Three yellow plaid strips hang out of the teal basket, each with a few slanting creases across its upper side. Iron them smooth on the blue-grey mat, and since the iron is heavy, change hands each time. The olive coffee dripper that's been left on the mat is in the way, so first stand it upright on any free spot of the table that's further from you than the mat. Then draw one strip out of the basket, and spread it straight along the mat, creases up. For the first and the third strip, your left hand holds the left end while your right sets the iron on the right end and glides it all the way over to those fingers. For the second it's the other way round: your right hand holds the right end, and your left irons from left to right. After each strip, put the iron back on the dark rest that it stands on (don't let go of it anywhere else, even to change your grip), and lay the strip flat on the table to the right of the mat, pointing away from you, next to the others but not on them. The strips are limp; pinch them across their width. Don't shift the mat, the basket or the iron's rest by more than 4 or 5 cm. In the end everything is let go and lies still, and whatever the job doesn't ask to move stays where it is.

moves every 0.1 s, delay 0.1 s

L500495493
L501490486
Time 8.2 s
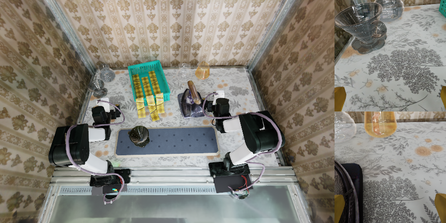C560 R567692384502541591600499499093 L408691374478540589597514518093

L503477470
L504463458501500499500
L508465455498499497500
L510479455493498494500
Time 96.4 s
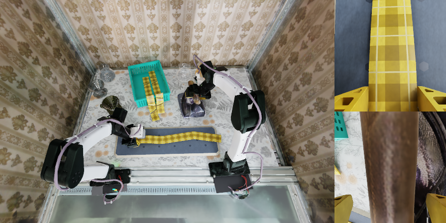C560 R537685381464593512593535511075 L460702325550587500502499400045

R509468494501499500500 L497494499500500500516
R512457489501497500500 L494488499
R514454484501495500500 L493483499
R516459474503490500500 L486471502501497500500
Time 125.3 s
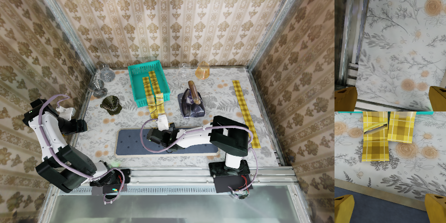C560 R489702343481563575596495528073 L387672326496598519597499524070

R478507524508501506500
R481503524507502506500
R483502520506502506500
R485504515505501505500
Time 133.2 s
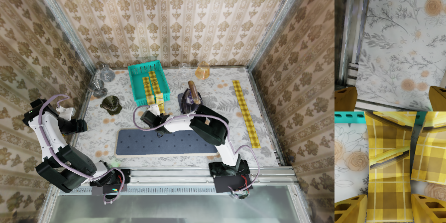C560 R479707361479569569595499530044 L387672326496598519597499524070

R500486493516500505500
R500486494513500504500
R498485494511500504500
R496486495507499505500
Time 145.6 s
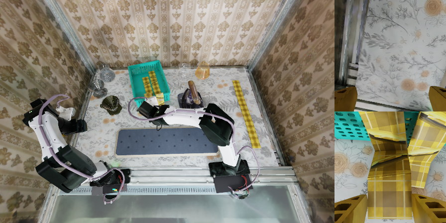C560 R481691363487575565595490530044 L387672326496598519597499524070

R484415507521500517500
R484425507518500517500
R486412506521500518500
R486424505518500517500
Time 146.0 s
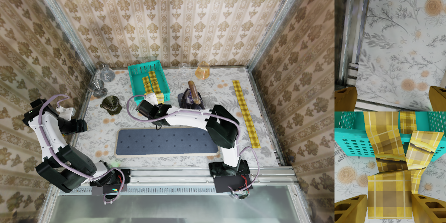C560 R480681364485567572595489530044 L387672326496598519597499524070

R487411503520500517500
R488423503517500517500
R489408502519500518500
R489416503517501519500
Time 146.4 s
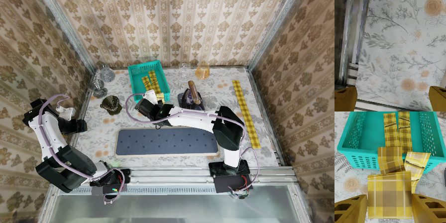C560 R480672364483560578594487531044 L387672326496598519597499524070

R489424503515501518500
R489410502517501520500
R489417502516500519500
R489421501514500520500
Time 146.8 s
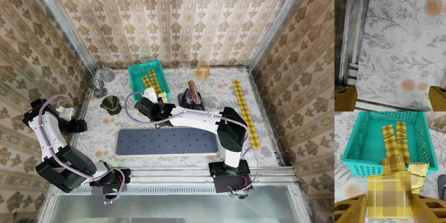C560 R479665364482555582594485531044 L387672326496598519597499524070

R491407500517500521500
R491414500515500520500
R491419499514500520500
R493406498516499522500
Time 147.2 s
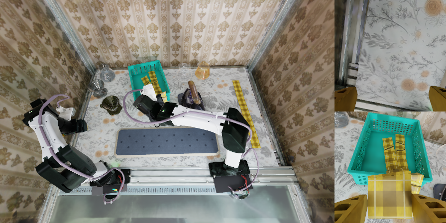C560 R479657364480549585594485531044 L387672326496598519597499524070

R494414498515499521500
R493419498513500521500
R495428498511500521500
R495413496514498521500
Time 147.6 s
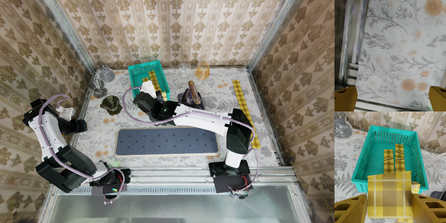C560 R478650364479545587594485531044 L387672326496598519597499524070

R496417496513498520500
R496418496513499521500
R497426496511500522500
R498411495514498522500
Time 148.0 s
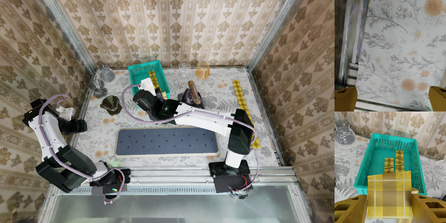C560 R478645364477541588594485532044 L387672326496598519597499524070

R498415495513498521500
R499417495512498522500
R500426494511499522500
R500411492512495522500
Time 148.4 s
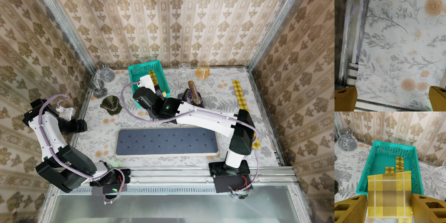C560 R477639364475538589593485533044 L387672326496598519597499524070

R500415493512495521500
R500417492511496522500
R501428492509497521500
R500413491511493522500
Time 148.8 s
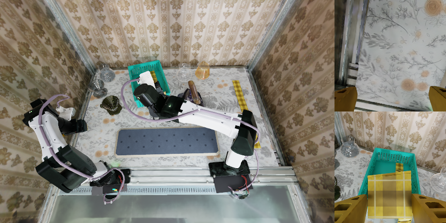C560 R477633364473534590593485534044 L387672326496598519597499524070

R500416491510493521500
R500420491510494521500
R503408488510490522500
R503417489509490520500
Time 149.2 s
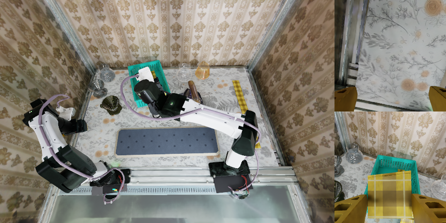C560 R476626364468531590592486537044 L387672326496598519597499524070

R503421489509492520500
R507410488510489520500
R507419489509490519500
R507424490508492519500
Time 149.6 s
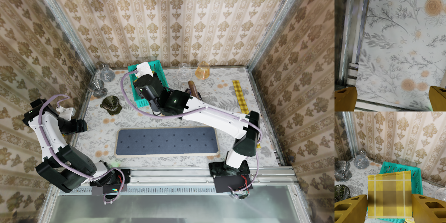C560 R474616363461527588589489543044 L387672326496598519597499524070

R509414487508488518500
R508420487508490517500
R509426489508492518500
R508422487508488517500
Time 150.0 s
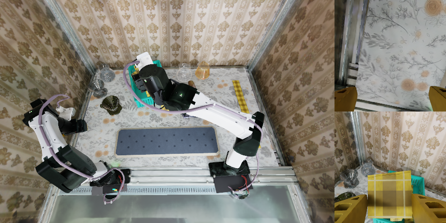C560 R475606363455523587588491547044 L387672326496598519597499524070

R508430487507489515500
R508430488507491516500
R506429487508489515500
R505422485508485514500
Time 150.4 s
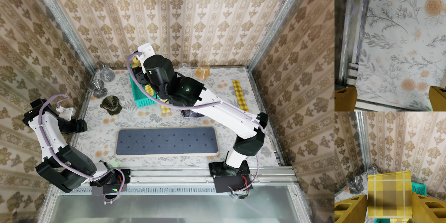C560 R476598362450521584585493553044 L387672326496598519597499524070

R505426487508487515500
R505431486508487514500
R503441485506487511500
R501446486506488511500
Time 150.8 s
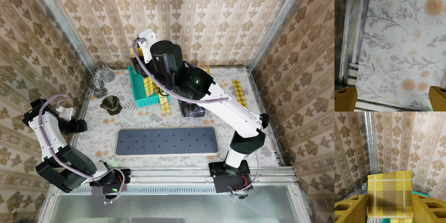C560 R476585361442516580580495560044 L387672326496598519597499524070

R503449487506489511500
R505459486505491510500
R505462487505493511500
R505464488505494511500
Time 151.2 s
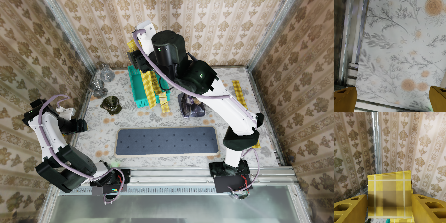C560 R475582361438516576577495564044 L387672326496598519597499524070

R506463489506495512500
R506462489506496512500
R507461490506496513500
R507461490506497512500
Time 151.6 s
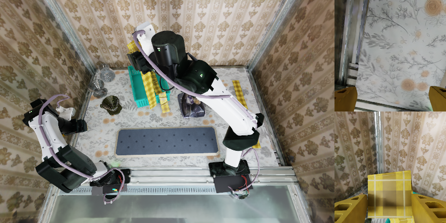C560 R475582360436517575576495565044 L387672326496598519597499524070

R508463491506497512500
R508467493505499511500
R506479496504499507500
R505487497502500504500
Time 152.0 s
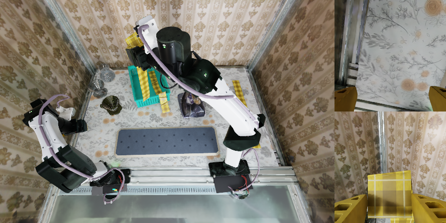C560 R475575359433508574574498567044 L387672326496598519597499524070

R505492498
R504496499
R502498499
R502499500
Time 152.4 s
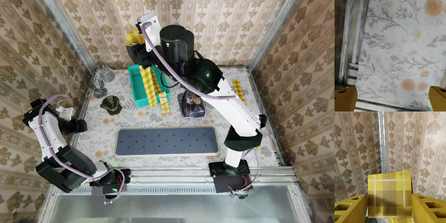C560 R476572358433506574574499567044 L387672326496598519597499524070

hold
R500504501
R500504501
R500504501
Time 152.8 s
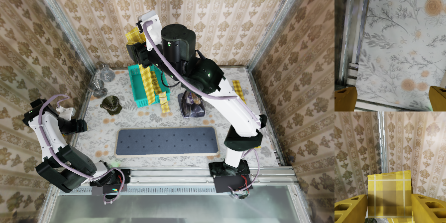C560 R477572358433505574574499567044 L387672326496598519597499524070

R500504501
R499504501
R499504501
R499504501
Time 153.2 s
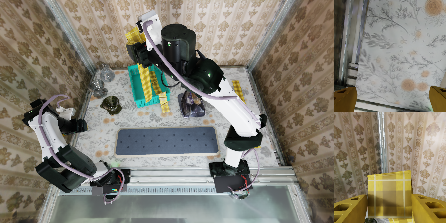C560 R477572358433505574574499567044 L387672326496598519597499524070

R499504501
R499504500
R499503500
R499502500
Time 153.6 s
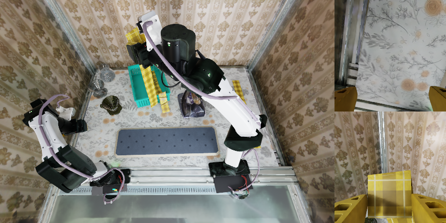C560 R477572358433506574574499567044 L387672326496598519597499524070

R499502500
hold
hold
hold
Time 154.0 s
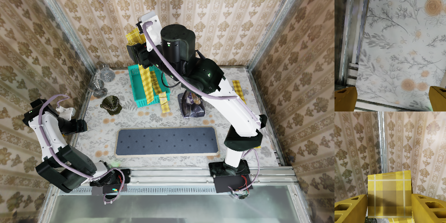C560 R477572358433506574574499567044 L387672326496598519597499524070

hold
hold
hold
hold
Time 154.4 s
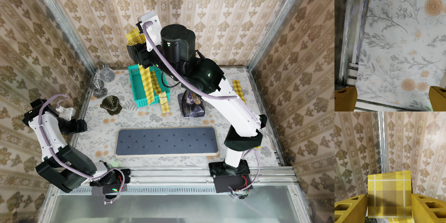C560 R477572358433506574574499567044 L387672326496598519597499524070

hold
hold
hold
hold
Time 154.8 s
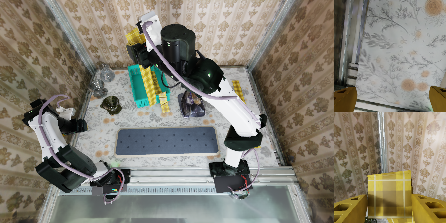C560 R477572358433506574574499567044 L387672326496598519597499524070

hold
hold
hold
hold
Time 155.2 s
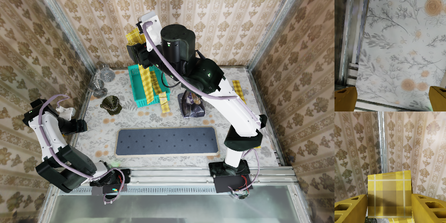C560 R477572358433506574574499567044 L387672326496598519597499524070

hold
hold
hold
hold
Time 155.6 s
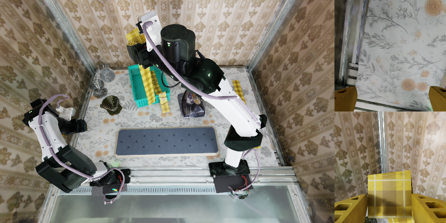C560 R477572358433506574574499567044 L387672326496598519597499524070

hold
hold
hold
hold
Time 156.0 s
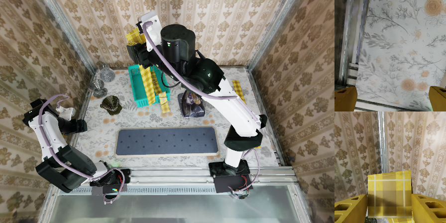C560 R477572358433506574574499567044 L387672326496598519597499524070

hold
hold
hold
hold
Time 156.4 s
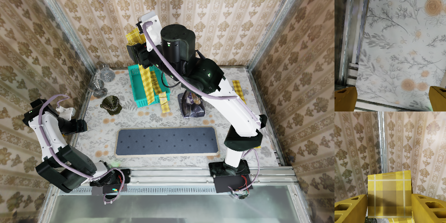C560 R477572358433506574574499567044 L387672326496598519597499524070

hold
hold
hold
hold
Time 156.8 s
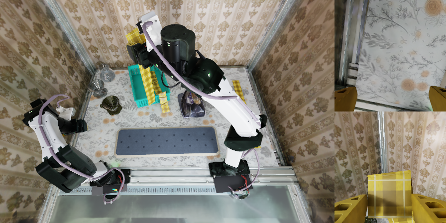C560 R477572358433506574574499567044 L387672326496598519597499524070

hold
R498501498500499500500
R497501496500498500500
R494501490500495501500
R493499484501493501500
R489496473501488503500
R488488463502485505500
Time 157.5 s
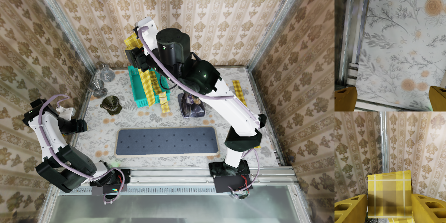C560 R473578357431511571571498570044 L387672326496598519597499524070

R487484456503482507500
R485483453503480508500
R488485463503483507500
R485487464503483507500
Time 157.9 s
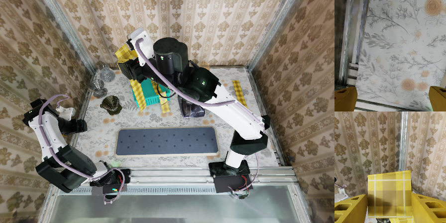C560 R467579345419509558558499581044 L387672326496598519597499524070

R482491463503482507500
R481492461502481506500
R479493459502480507500
R479493461503480508500
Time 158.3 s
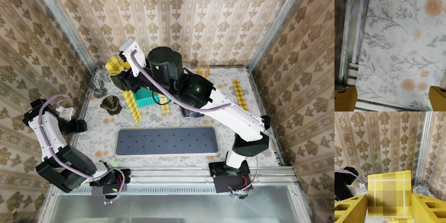C560 R460581336411508544544500590044 L387672326496598519597499524070

R478497463502480507500
R477501464502480506500
R477501465502480507500
R476507469502482506500
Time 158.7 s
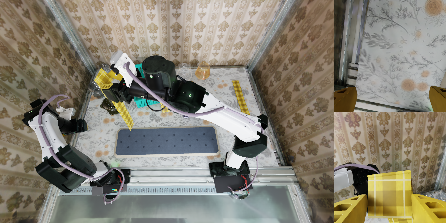C560 R452585327404506528528501596044 L387672326496598519597499524070

R476516471502483504500
R477521474502483503500
R480521478502486502500
R486526481502487500500
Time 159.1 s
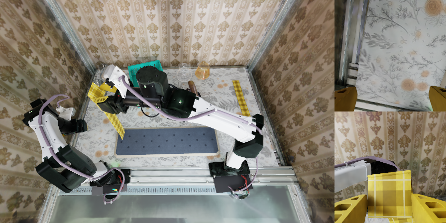C560 R446594320401507513514502599044 L387672326496598519597499524070

R491531483502488498500
R494528486501490498500
R505524488501492497500
R515521491502493497500
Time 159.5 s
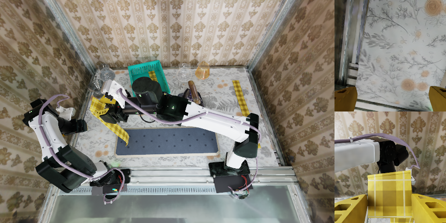C560 R443607317401514505505503600044 L387672326496598519597499524070

R520517492503494497500
R528511495503495497500
R533508499503497496500
R537513500503498494500
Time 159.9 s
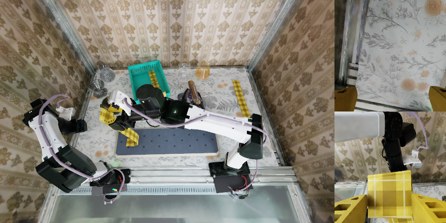C560 R449618316402522501501503600044 L387672326496598519597499524070

R539518500502498491500
R540524499501498489500
R542528500501498488500
R532521499500497490500
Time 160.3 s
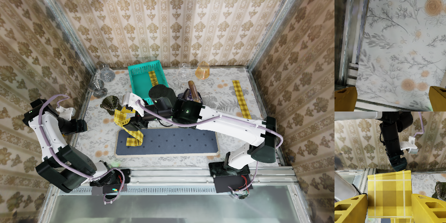C560 R461624317405530502502501600044 L387672326496598519597499524070

R532521498500497490500
R534522498500497489500
R541529498500497487500
R534522497500497490500
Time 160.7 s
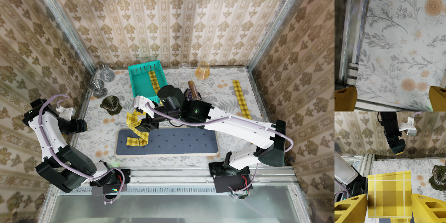C560 R470630318408540502502501600044 L387672326496598519597499524070

R534522497500497490500
R535525496500497489500
R541530498499497487500
R533523496499497490500
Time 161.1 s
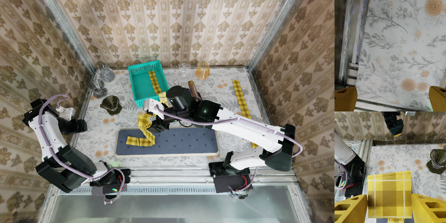C560 R480637319412548502502500600044 L387672325496598519597499524070

R533524495499497490500
R535527494499497490500
R541531496498497488500
R533524496498497490500
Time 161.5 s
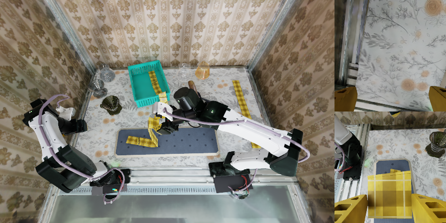C560 R490644320417556503503499600044 L387672325496598519597499524070

R533524495498496491500
R535527493498496491500
R541532494498497490500
R532523492498496492500
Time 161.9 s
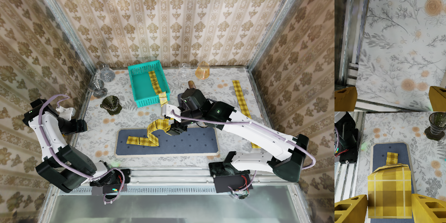C560 R500652322422562503503499600044 L387672325496598519597499524070

R532523492497496492500
R534526492497496492500
R540532493497496491500
R532525491497496493500
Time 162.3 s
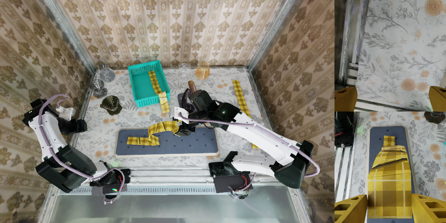C560 R509659323427568504504498600044 L387672325496598519597499524070

R531523490497495494500
R532525490496495494500
R538530491496496493500
R530524488496495494500
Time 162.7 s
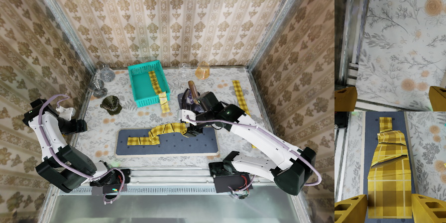C560 R519666325431572505504497600044 L387672325496598519597499524070

R529523487496495495500
R531523487496494495500
R537529489495496494500
R528523486494495495500
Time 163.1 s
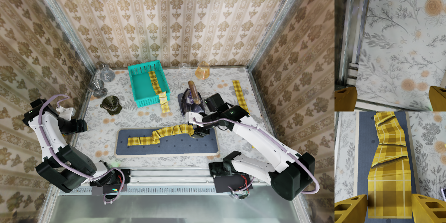C560 R529673326436576506505496600044 L387672325496598519597499524070

R527523484494494496500
R529523485495494496500
R536529486494495495500
R526523484493495497500
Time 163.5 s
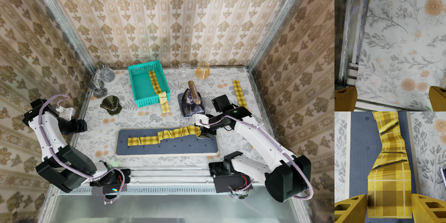C560 R539680328440580507505494600044 L387672325496598519597499524070

R525523483493494497500
R526525483492494497500
R532530484491496496500
R522523482491495497500
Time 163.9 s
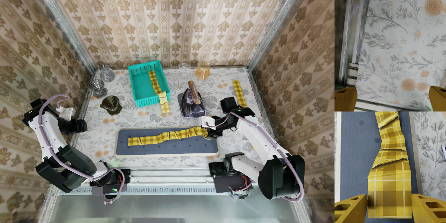C560 R548688329444582507504494600044 L387672325496598519597499524070

R522522481492494497500
R526524483493495497500
R532529483492497496500
R530528482492496496500
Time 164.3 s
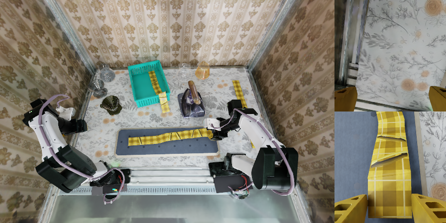C560 R557695329447585506504495600044 L387672325496598519597499524070

R524522484494495497500
R519518486495495498500
R514515486495495499500
R510513486494496500500
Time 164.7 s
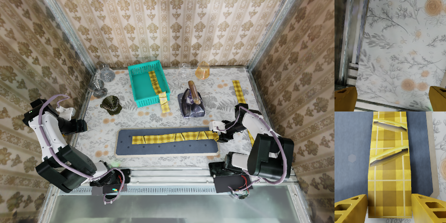C560 R565701329451587505502495600044 L387672325496598519597499524070

R507511485494497500500
R504508485493498501500
R503506484493498501500
R503506483492499502500
